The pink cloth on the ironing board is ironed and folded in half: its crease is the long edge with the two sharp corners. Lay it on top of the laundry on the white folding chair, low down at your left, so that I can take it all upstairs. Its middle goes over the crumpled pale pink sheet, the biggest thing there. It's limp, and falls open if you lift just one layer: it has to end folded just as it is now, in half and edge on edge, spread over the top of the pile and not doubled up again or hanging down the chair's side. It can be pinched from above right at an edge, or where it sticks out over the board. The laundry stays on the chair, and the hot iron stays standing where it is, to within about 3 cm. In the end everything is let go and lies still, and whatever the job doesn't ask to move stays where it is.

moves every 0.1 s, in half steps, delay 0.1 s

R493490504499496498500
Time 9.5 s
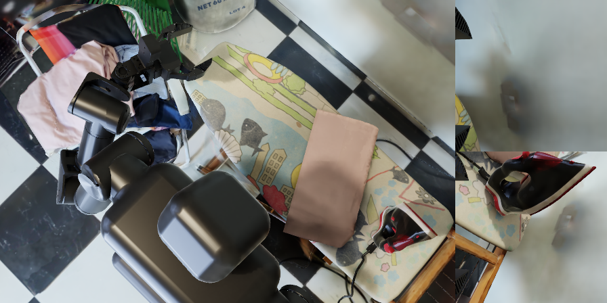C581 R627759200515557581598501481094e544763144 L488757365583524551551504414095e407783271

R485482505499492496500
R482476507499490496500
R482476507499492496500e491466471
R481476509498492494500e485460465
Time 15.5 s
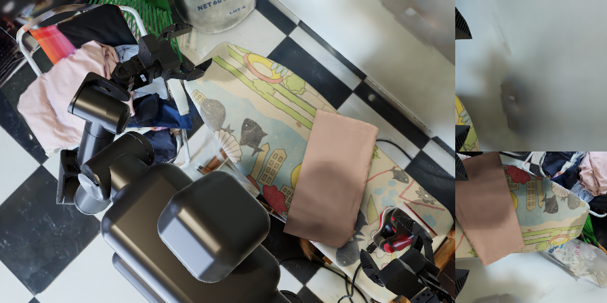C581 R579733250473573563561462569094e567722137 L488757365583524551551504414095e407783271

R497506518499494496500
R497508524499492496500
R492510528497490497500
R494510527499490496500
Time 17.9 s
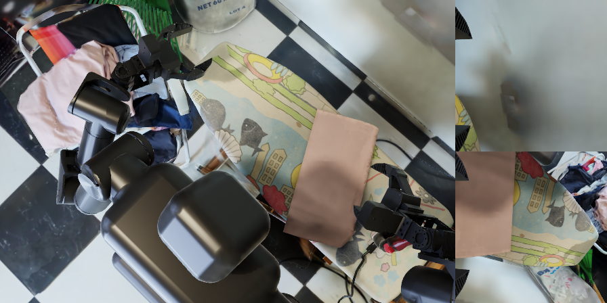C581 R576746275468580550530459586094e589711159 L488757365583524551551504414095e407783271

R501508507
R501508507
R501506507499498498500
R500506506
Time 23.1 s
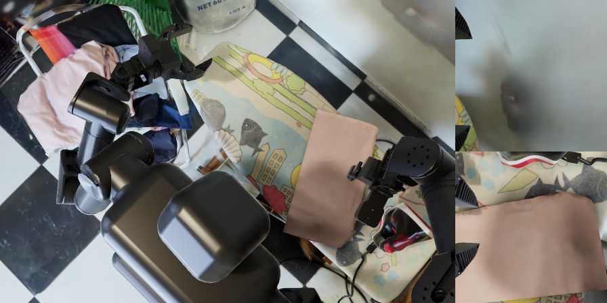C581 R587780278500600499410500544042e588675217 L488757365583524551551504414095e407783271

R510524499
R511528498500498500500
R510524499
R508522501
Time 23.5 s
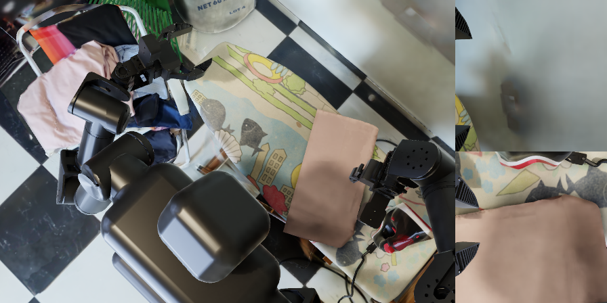C581 R590784278500600500410500543041e589677217 L488757365583524551551504414095e407783271

R508520501
R506516500
R506514500
R506514500
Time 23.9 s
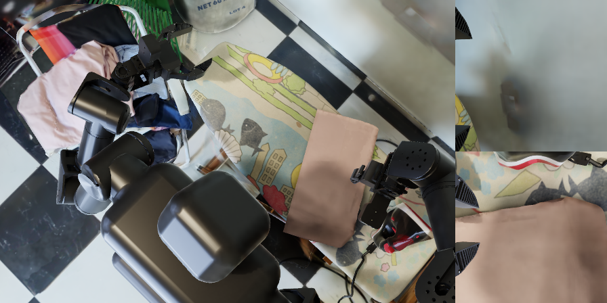C581 R591788278500600500410500543041e590680218 L488757365583524551551504414095e407783271

R506516500
R506514500
R506512500
R503510500500498500500
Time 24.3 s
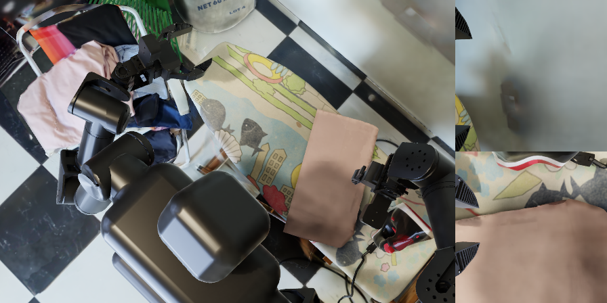C581 R593790278500600500410500543041e591681218 L488757365583524551551504414095e407783271

R503510500
R501510502
R501508502
R501508502
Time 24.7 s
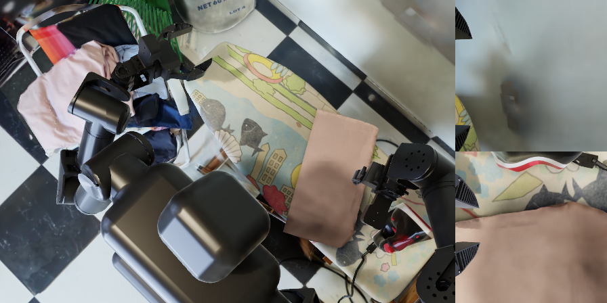C581 R594792277500600499409500542041e591682219 L488757365583524551551504414095e407783271

R501508502
R503508500
R503508500
R503508500
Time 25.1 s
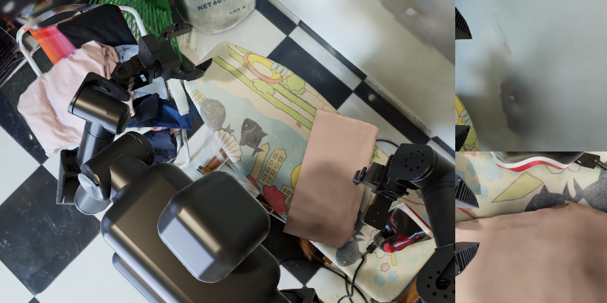C581 R594793277500600499409501542041e592683219 L488757365583524551551504414095e407783271

R501508502
R501508502
R501508502
R503508500
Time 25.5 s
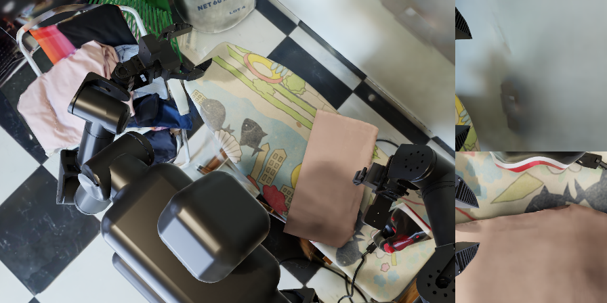C581 R595794277500600499409500542041e592684219 L488757365583524551551504414095e407783271

R501506502
hold
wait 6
R500508500
R502514499
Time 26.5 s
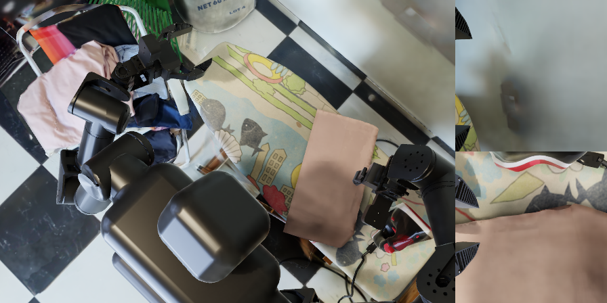C581 R595795277500600500409500542041e592685220 L488757365583524551551504414095e407783271

R502516499
R502514499
R502512499
R502510499
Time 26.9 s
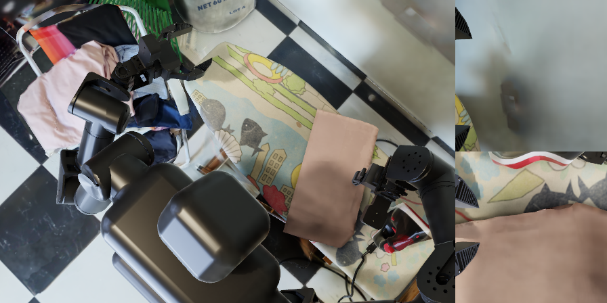C581 R595798277500600500409500542041e593686220 L488757365583524551551504414095e407783271

R502510499
R500510500
R499510498
R502508499
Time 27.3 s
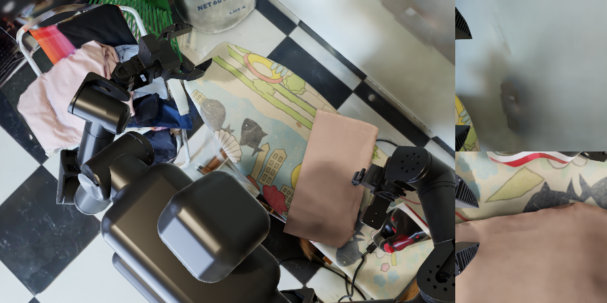C581 R596800277500600500410500543041e593687220 L488757365583524551551504414095e407783271

R500508497
R502508499
R500508500
R500508500
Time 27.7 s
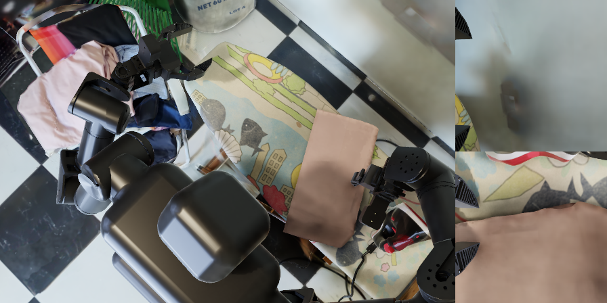C581 R596801277500600500410500543041e593688221 L488757365583524551551504414095e407783271

R500508497
R502508499
R499506498
R499506498
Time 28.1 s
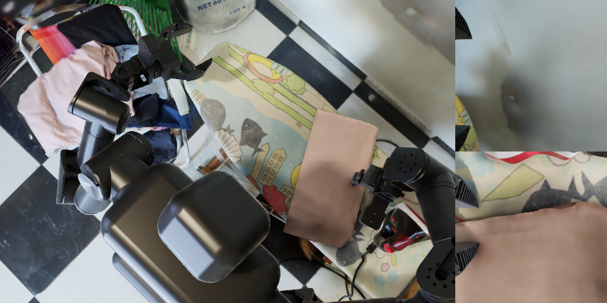C581 R596803277500600500410500543041e594689221 L488757365583524551551504414095e407783271

R500506500
R499508498
R499506498
R500504497
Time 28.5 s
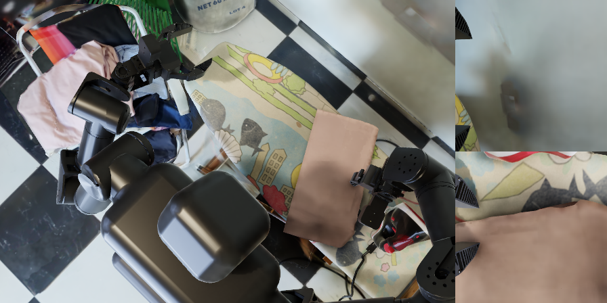C581 R596803277500600500410500543041e594689221 L488757365583524551551504414095e407783271

R500504497
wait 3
R499502498500498500460
R499502498500498500460
R506502495499500498469
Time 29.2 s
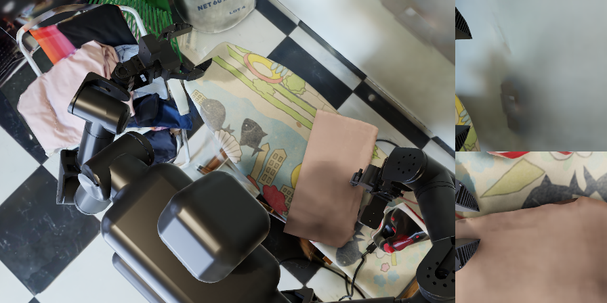C581 R595803278499600501409499542025e594689221 L488757365583524551551504414095e407783271

R503506495497502500483
R503506495497500500484
R503504495499500498484
R503504495
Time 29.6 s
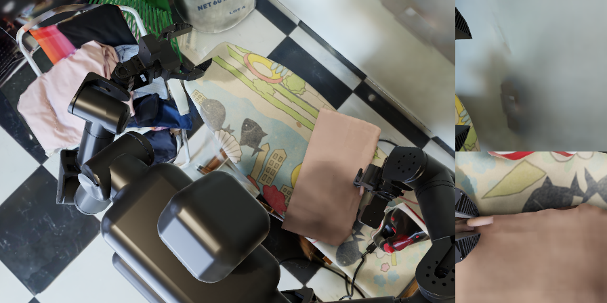C581 R595803278499600500409499542017e594689222 L488757365583524551551504414095e407783271

R503504495
R503504495
R503504495
R503504495
R503502495
R503502495
R503504495
R503504495
R503502495
R503502495
R503504495
R503504495
R500492494
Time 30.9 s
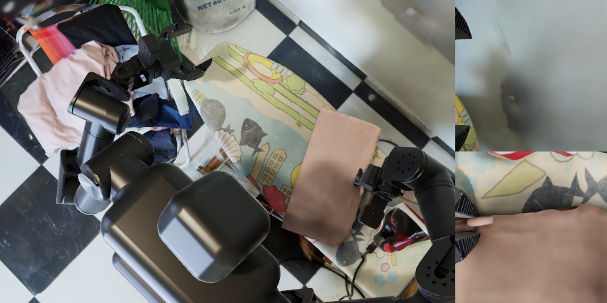C581 R595803278500600500409499542017e594689221 L488757365583524551551504414095e407783271

R499480496
R499470496
R499480496498500501490
R500478500500500500492
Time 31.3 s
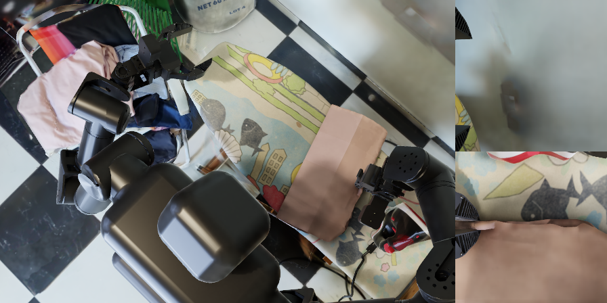C581 R595800277500600500409500542009e593687221 L488757365583524551551504414095e407783271

R497472503500500500492
R497466503502500499492
R497466503
R497468503
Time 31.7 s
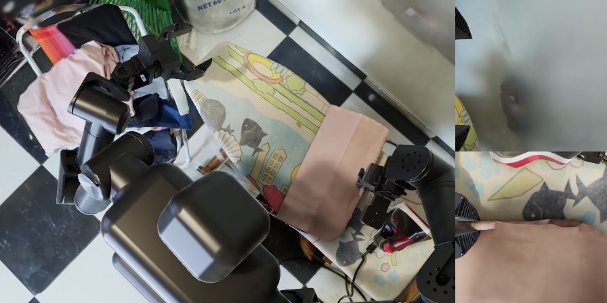C581 R594796277500600500409500542009e592685220 L488757365583524551551504414095e407783271

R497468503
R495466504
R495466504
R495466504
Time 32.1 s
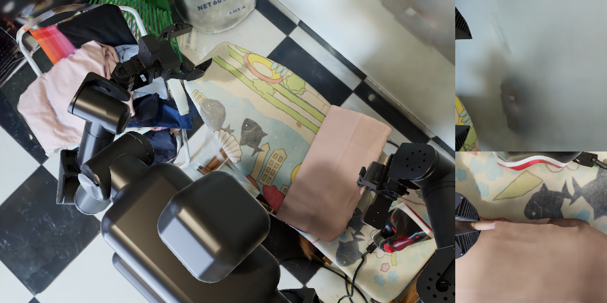C581 R593791278499600500409500542009e591682219 L488757365583524551551504414095e407783271

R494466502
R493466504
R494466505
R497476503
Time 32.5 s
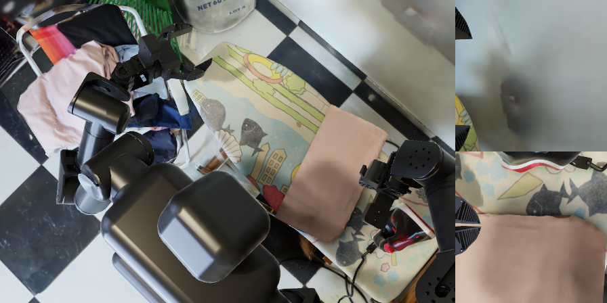C581 R592784278499600500409500542001e590679218 L488757365583524551551504414095e407783271

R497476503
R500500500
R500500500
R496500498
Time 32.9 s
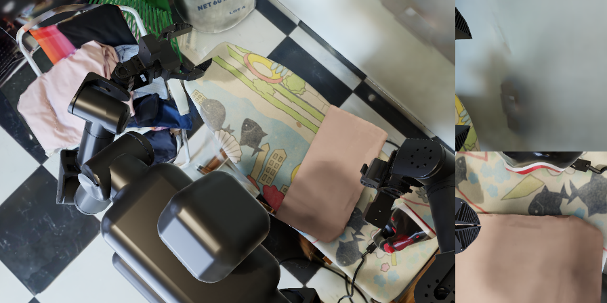C581 R592782278500600500409500542000e589677217 L488757365583524551551504414095e407783271

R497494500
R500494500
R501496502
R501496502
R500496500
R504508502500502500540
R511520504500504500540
